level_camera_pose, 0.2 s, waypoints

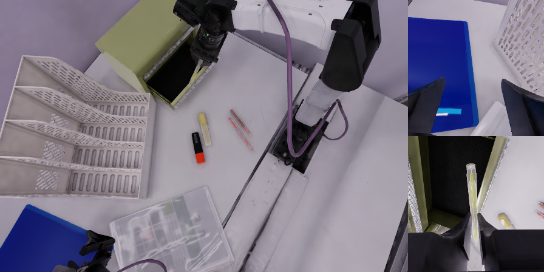R -14 594 392, -11 94 31, 90 23 -37, 10. L -336 641 -142, -84 19 50, 49 -12 87, 87. Camera 736, -1 97 25, 100 1 0
R496648348489594531590523463010 L416660214416519550549488587087

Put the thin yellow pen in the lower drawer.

R487651350493593536575529440000
